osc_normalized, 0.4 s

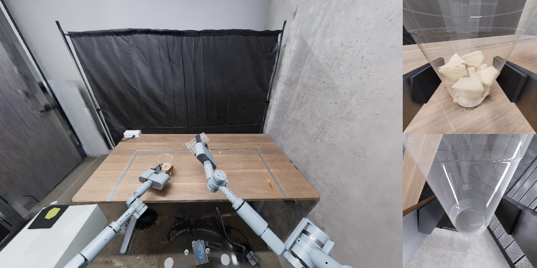R 756 -7 278, 98 17 12, -19 51 84, 73. L 743 225 66, 92 -33 -21, -33 -94 0, 74. Base. Camera 69 2 749, 85 -1 -52, 0 -100 2

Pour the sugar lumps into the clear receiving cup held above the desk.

[0.073, -0.226, -0.250, 0.354, 0.180, 0.019, -0.61, 0.000, 0.000, 0.000, 0.000, 0.000, 0.000, -0.61, 0.000, 0.000, 0.001]
